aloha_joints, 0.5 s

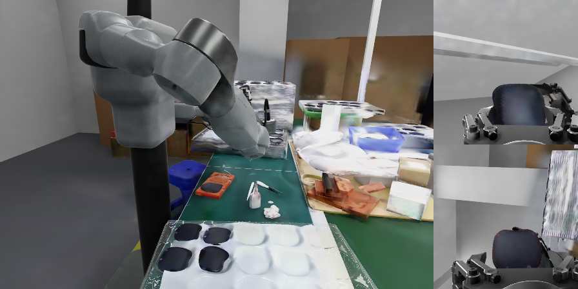R joints 17 51 -91 101 142 -16 -53, 319 156 341, -15 95 26, 9 28 -96, 89. L joints 99 -73 -55 -119 -38 -30 59, 313 187 347, 61 -67 42, -63 -73 -26, 74. Camera 388 -819 473, -17 94 -31, 98 18 0
[1.730, -1.282, -0.961, -2.084, -0.660, -0.532, 1.025, 0.82, 0.302, 0.897, -1.581, 1.761, 2.471, -0.274, -0.932, 0.99]

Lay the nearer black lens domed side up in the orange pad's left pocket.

[1.729, -1.282, -0.961, -2.084, -0.659, -0.533, 1.025, 0.71, 0.298, 0.953, -1.559, 1.775, 2.508, -0.238, -0.885, 1.00]
